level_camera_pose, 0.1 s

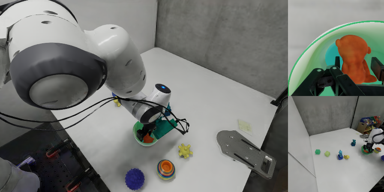R 22 719 432, -19 98 -6, -74 -18 -65, 56. Camera 750, 2 69 72, 100 -2 0
R506680358481598494426482435056

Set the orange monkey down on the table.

R506680358482598493426482436057
